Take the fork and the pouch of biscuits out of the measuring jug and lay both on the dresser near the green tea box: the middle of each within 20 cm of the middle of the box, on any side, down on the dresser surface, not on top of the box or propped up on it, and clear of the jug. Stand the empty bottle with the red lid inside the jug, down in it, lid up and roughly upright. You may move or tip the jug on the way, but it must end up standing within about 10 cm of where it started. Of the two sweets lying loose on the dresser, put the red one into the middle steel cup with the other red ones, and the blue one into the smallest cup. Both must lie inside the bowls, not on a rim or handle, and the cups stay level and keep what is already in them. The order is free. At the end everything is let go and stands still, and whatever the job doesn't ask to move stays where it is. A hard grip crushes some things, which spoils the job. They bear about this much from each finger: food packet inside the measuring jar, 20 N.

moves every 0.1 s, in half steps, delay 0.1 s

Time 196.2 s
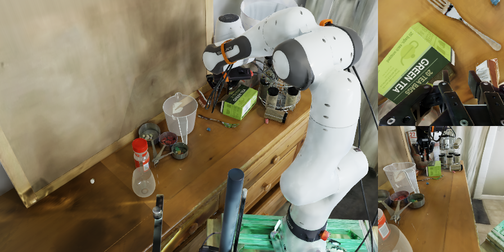C545 R539746542500600510400501490029e580627438

R598490427512526503500
R595492427512526503500
R597496428514526504500
R597500431515528502500
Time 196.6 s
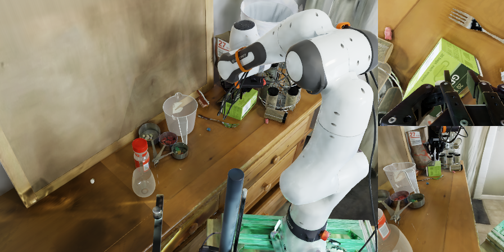C545 R552746536502599515400501504029e586624430

R595504432513526501500
R593512433513526501500
R590516439513526501500
R583520443513524501500
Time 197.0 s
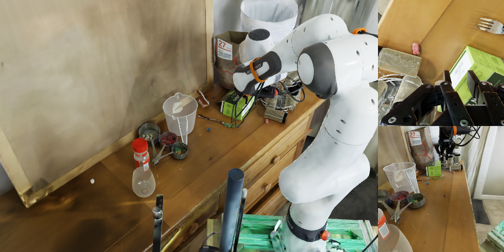C545 R565748530505598521402502518029e590622423

R563514452511518502500
R548518461509516501500
R535522470508514503500
R531524477506512501500
